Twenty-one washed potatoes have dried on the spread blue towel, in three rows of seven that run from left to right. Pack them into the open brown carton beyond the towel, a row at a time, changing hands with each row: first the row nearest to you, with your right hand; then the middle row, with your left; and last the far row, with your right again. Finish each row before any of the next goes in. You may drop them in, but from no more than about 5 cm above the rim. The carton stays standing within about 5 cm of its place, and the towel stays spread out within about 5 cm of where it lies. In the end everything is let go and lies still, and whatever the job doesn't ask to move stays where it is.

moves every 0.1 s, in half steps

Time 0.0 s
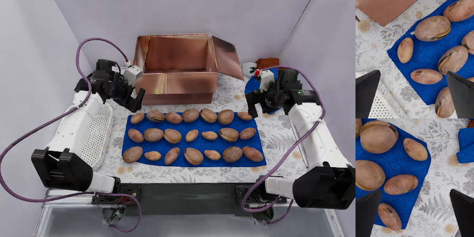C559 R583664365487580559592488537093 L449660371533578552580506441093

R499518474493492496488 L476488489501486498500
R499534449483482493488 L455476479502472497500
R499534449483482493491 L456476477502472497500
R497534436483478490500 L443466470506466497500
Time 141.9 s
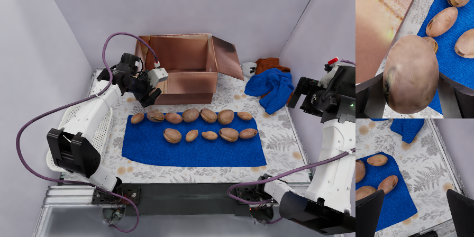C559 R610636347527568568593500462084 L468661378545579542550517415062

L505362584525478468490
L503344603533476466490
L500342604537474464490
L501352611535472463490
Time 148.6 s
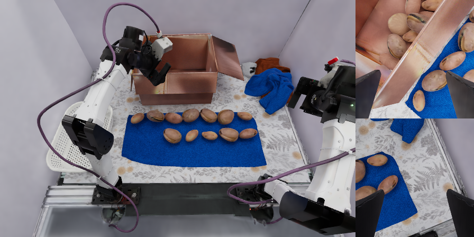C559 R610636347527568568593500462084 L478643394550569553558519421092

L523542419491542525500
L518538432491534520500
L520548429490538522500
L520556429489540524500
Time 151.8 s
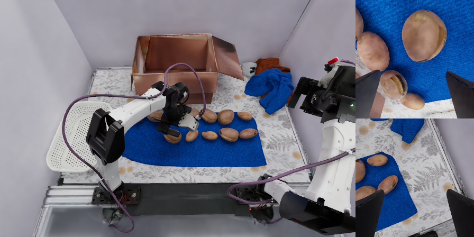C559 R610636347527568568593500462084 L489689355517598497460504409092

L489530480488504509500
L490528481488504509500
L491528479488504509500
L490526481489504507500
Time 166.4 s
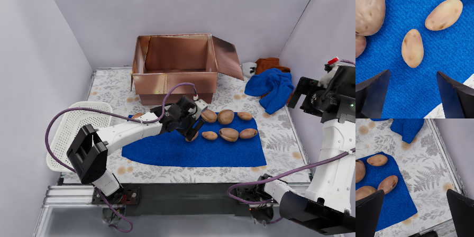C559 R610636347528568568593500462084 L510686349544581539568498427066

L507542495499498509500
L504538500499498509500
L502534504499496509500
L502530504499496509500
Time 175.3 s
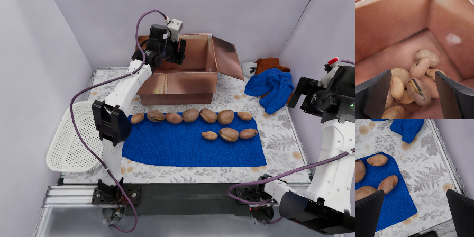C559 R610636347528568568593500462084 L497642425543542580588500452062

L499498497
hold
L499504497
L498506499
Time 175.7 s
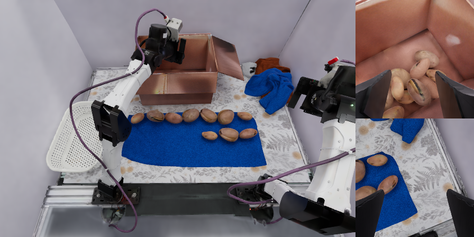C559 R610636347528568568593500462084 L497641425544541580588500452062

L500506500
L500506500
L500506500
L500506500
L500504500
L500504500
L500504500
hold
L510494474499510506511
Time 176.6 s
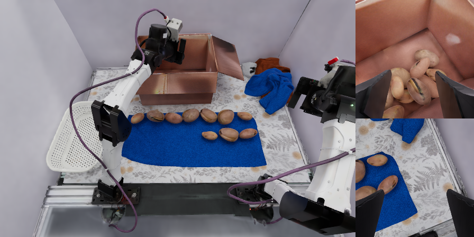C559 R610636347528568568593500462084 L497642424543542580588500452064

L522486446497518510511
L525480436496522511508
L535476419495528513500
L546482409496534516500
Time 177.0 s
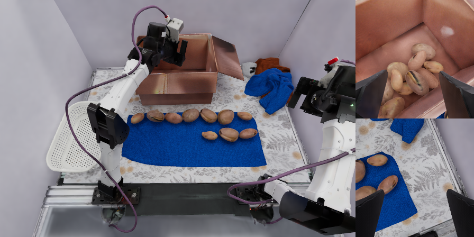C559 R610636347528568568593500462084 L498638417547545576584503446073

L549494406493536517500
L550508402491538520500
L548522401490540522500
L541532413490536522500
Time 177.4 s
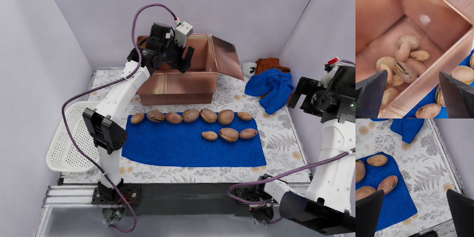C559 R610636347528568568593500462084 L504635404555550567574508433073

L543544414487538523500
L544550415488540525500
L538550425487534523500
L541558424487536523500
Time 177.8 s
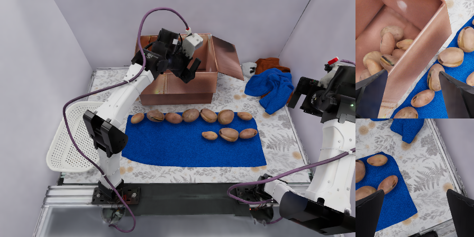C559 R610636347528568568593500462084 L510640393560559555561511422073

L541564424487538523500
L536560433488534521500
L537566431488538521500
L539570432488538521500
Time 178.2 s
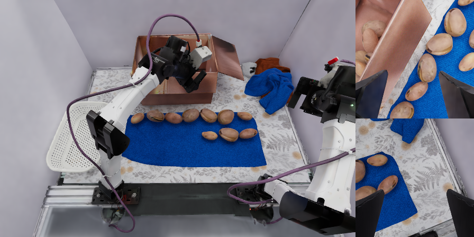C559 R610636347528568568593500462084 L515646385561566543548512413073

L535572439488536521500
L537578436488538521500
L540586435487538523500
L537592440485536522500
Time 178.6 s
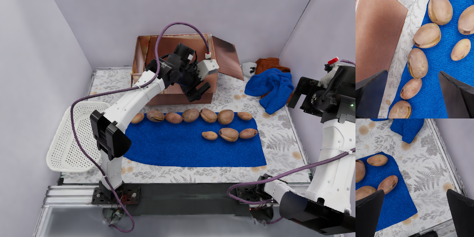C559 R610636347528568568593500462084 L519653376562572532533513407073

L539600440484538523500
L540610442482538524500
L536616445481536526500
L536628442480538528500
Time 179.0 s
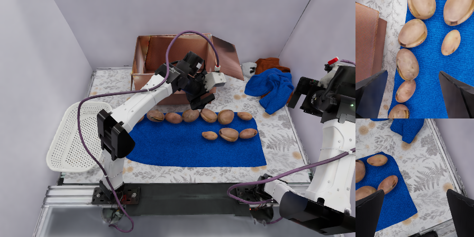C559 R610636347528568568593500462084 L524660370560577521518513402073

L534630437480540528500
L530620439481538526500
L530618439482538524500
L527614442482534524500
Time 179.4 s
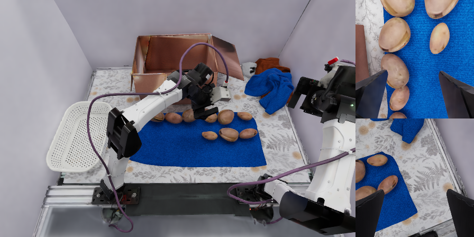C559 R610636347528568568593500462084 L528672363555583509501510400073

L522608446481532521500
L516596452482526520500
L511588456484524516500
L509578461485520514500
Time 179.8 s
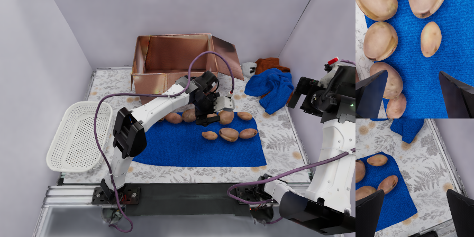C559 R610636347528568568593500462084 L530679359551586501491507401073

L509574461485520514500
L509572464485518514500
L508572466485516514500
L508566466486514513500
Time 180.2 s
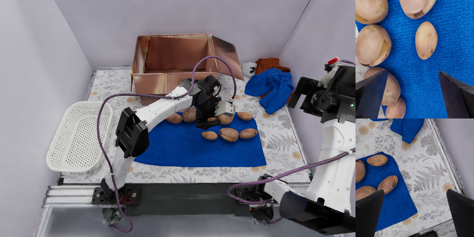C559 R610636347528568568593500462084 L531683357548588498485506401073

L507560467486514513500
L507560467486514513500
L505558468486512513500
L504552472487510511500
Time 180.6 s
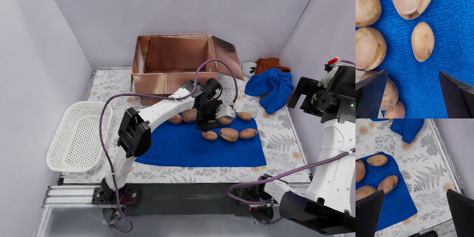C559 R610636347528568568593500462084 L532686356546589495482504402073

L505542475489508507500
L504538477489508507500
L504538477487508506500
L504538477487508506500
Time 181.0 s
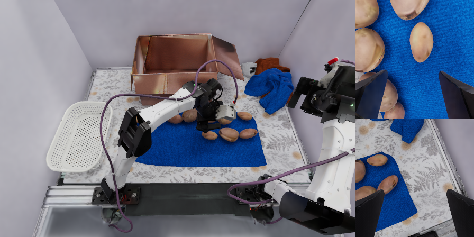C559 R610636347528568568593500462084 L532687355545589494481503402073

L503536479490506506500
L502524485493504505500
L501508491
hold
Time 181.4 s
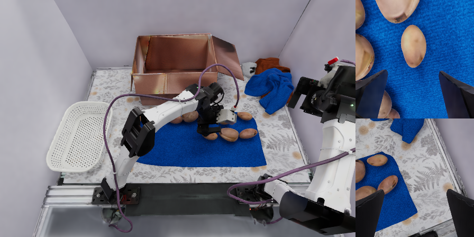C559 R610636347528568568593500462084 L532691352543590489478498402073

hold
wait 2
L506524501
L513550498
L517572498
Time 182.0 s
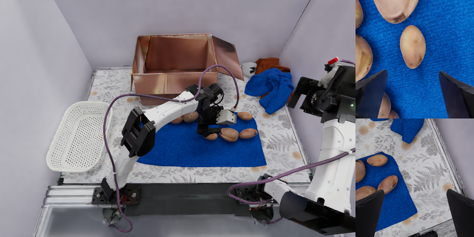C559 R610636347528568568593500462084 L532694352542590488478498402073

L520586498
L525578501
L525564505505496496500
L525548509506496494500
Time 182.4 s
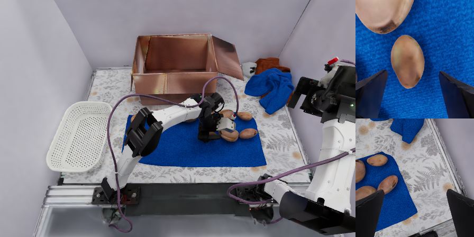C559 R610636347528568568593500462084 L534705350541590486477496403073

L520538509506496494500
L516528509505496496500
L509518508504494498500
L506512506
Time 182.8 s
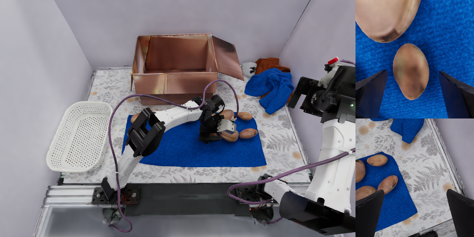C559 R610636347528568568593500462084 L536708351543590488477498403073

L504510505
L502510504
L501510503
L501508503
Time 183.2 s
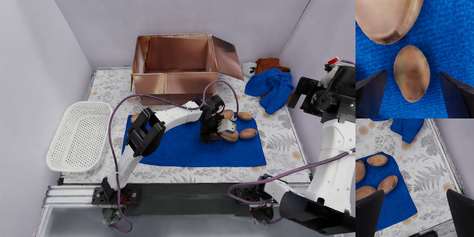C559 R610636347528568568593500462084 L536709351543589488478498403073

L501506503
L500502504502498501460
L498502503502500501460
L496502502502500501460
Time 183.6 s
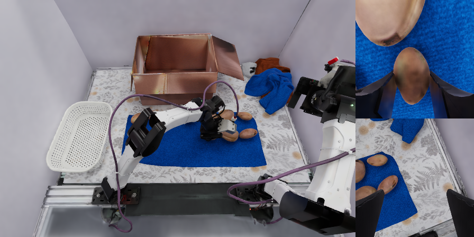C559 R610636347528568568593500462084 L537709351544589489479498402043

L496502502502500501460
L496502502502500501460
L496502502502500501460
L496478507501496498490
L496456511503492495490
L494418522505484487490
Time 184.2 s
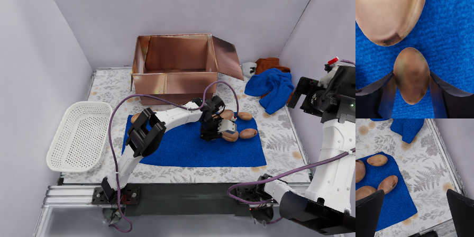C559 R610636347528568568593500462084 L537709351544589489479498402043

L492380530509478480490
L487340548511472472490
L492348546514476471490
L491336555514474467490
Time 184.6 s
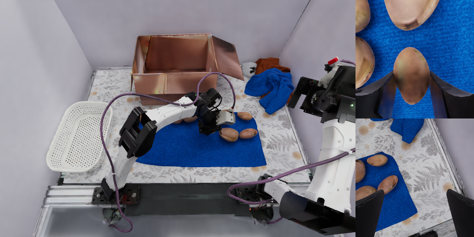C559 R610636347528568568593500462084 L534697355550587497490502400042

L488336560515474465490
L485330570516470463490
L493350561514476467490
L492334567519476463490
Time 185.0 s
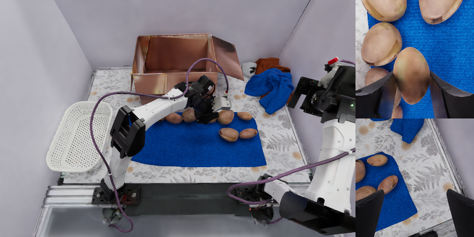C559 R610636347528568568593500462084 L531685364557582507504506400042

L500364544518484469490
L492350553518480464490
L486332568523476460490
L488344560521480464490
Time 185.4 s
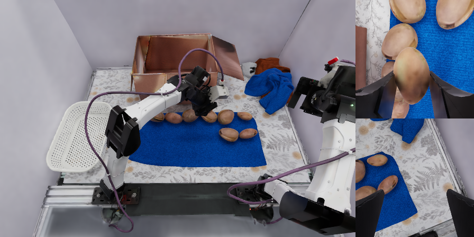C559 R610636347528568568593500462084 L530677369561578514513508401042

L495362545521486468490
L492352546522486466490
L485338558525480461490
L486348557523482465490
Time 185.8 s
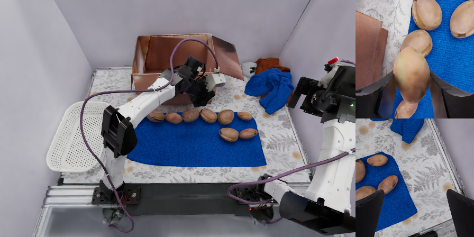C559 R610636347528568568593500462084 L527666378566571525524511404042

L475332571526476459490
L485354547523484467490
L481340558526480462490
L485362542523486467490
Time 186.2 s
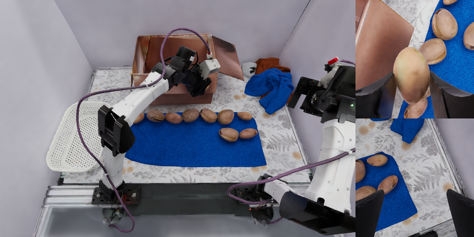C559 R610636347528568568593500462084 L524656386569564534535512407042

L476342562527478460490
L479360548526484467490
L473348567529478461490
L480368551525484468490
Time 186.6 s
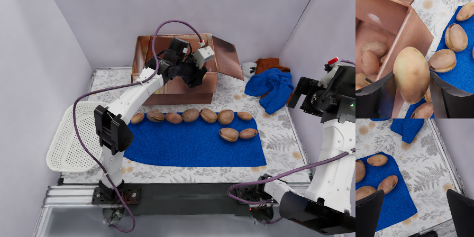C559 R610636347528568568593500462084 L521648394571556543545512411042

L474358570528476463490
L472378585526472462490
L471396599524470463490
L473420600520470465490
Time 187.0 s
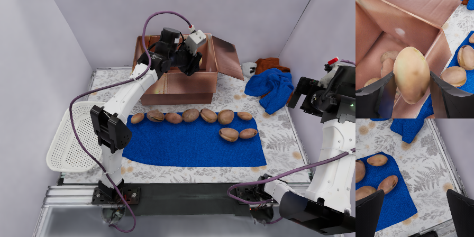C559 R610636347528568568593500462084 L517638404570544556557511419042

L479454596513472469490
L487472583510476474490
L491474571511480476490
L495466557512484479490
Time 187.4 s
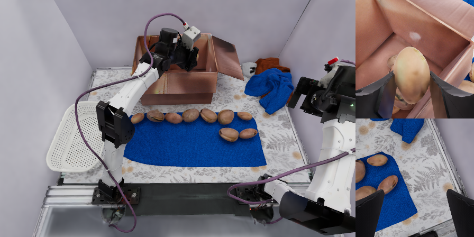C559 R610636347528568568593500462084 L515644415566541563567505426042

L493460549514486480490
L492454542514488483490
L492452537516490484490
L493458535515490486490
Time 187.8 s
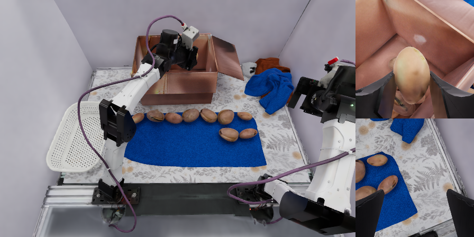C559 R610636347528568568593500462084 L515645418564539566571503429042

L493462533514492487490
L493466533511492488490
L492472530511492488490
L492472530511492488490
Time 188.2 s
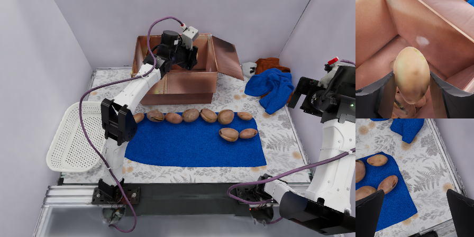C559 R610636347528568568593500462084 L515647421563538567573501431042

L491464527513494489490
L492458523513496489521
L493458521512496491521
L492458518512498491520
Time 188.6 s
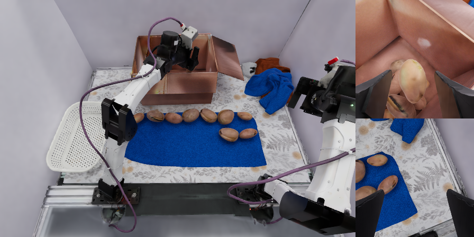C559 R610636347528568568593500462084 L515647422563537568574500432061

L493462517511498493500
L493462517511498493500
L493466512510498494500
L497470510507500495500
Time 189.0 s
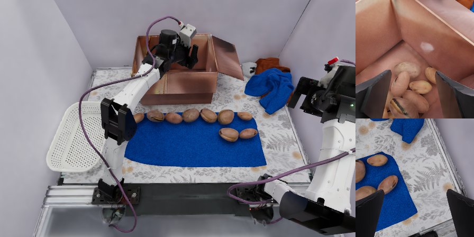C559 R610636347528568568593500462084 L513645424563534570574501433062

L501478503505500496500
L503486499
hold
L502506497
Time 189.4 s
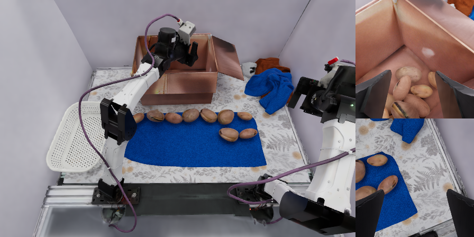C559 R610636347528568568593500462084 L514642424563531571575501433062

L502506497
L502506497
L502506497
L502506497
L502504497
L502504497
L502504497
L502504497
L502506497
L502504497
L501504498
L501504498
L501504498
L499504497
L501504498
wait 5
L512490475500508504530
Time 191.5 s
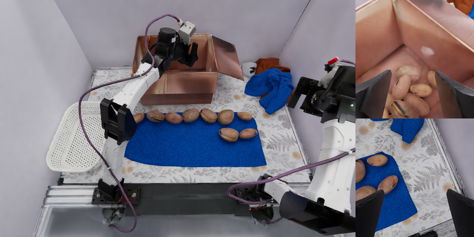C559 R610636347528568568593500462084 L514642424563532571575501433066

L523480448499514509530
L524474442499516509522
L530462423502520513500
L533446411506524513500
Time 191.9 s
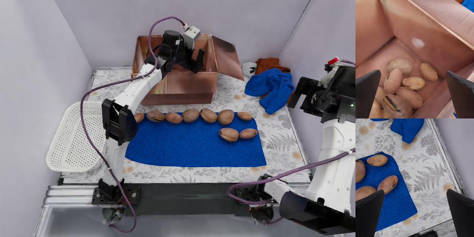C559 R610636347528568568593500462084 L518646418566539565570501429092

L529434406509524512500
L529434401511528513500
L528448399509528517500
L525466408506528517500
